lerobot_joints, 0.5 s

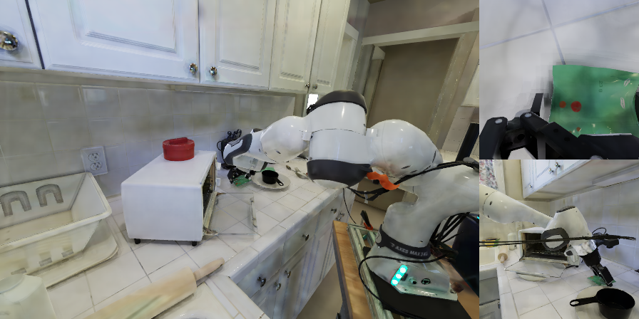R joints -133 -65 110 -115 89 146 154, 626 -267 9, 37 -34 -87, -68 -73 0, 88. Camera 333 632 447, 29 -90 -32, -94 -32 5
{"j1.pos": -133.4, "j2.pos": -65.3, "j3.pos": 110.3, "j4.pos": -114.9, "j5.pos": 89.1, "j6.pos": 145.7, "j7.pos": 153.7, "grip.pos": 100}

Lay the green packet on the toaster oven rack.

{"j1.pos": -133.2, "j2.pos": -65.2, "j3.pos": 110.2, "j4.pos": -115.1, "j5.pos": 89.0, "j6.pos": 145.9, "j7.pos": 153.7, "grip.pos": 49}
